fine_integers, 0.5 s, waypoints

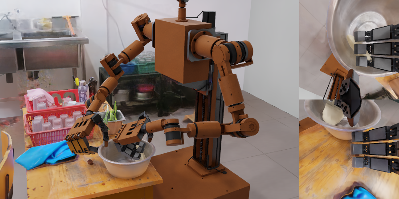R 545 103 94, -65 15 -74, -73 14 67, 13, tips -145 -53 127, -113 -77 121, -88 -101 115, -69 -127 103. L 345 195 112, -68 16 -71, 71 -11 -70, 20, tips -136 66 122, -121 92 116, -92 113 112, -68 138 107. Base. Camera 1071 1566 913, -45 -83 -34, -88 48 0
54496,10265,9416,16352,-19977,-7884,1312,-14532,-5293,12678,-11312,-7714,12062,-8842,-10068,11457,-6894,-12709,10303,34461,19452,11223,-18828,-15733,5953,1980,-13631,6593,12202,-12093,9247,11584,-9191,11258,11165,-6837,13771,10723,0,0,0

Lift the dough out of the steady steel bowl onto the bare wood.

54740,9983,9308,16373,-20035,-7714,1163,-14518,-5291,12688,-11310,-7714,12069,-8812,-10041,11444,-6883,-12698,10298,33800,18848,11947,-17787,-16123,8336,1931,-13633,6591,12203,-12091,9249,11601,-9285,11243,10632,-6922,13728,10074,0,0,-1
